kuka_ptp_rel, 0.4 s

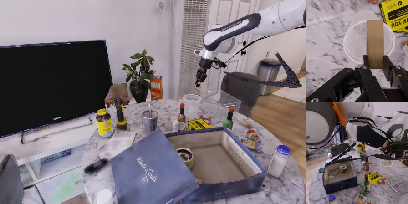R joints -34 50 19 -68 -1 124 -66, 752 -246 231, 18 17 -97, -69 72 0, 25. Camera 265 607 583, 65 -62 -44, -70 -72 -2

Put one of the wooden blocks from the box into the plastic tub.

PTP_REL {A1 -2.53, A2 4.65, A3 4.48, A4 -0.70, A5 4.80, A6 7.12, A7 -4.85}
GRIP(0.1)
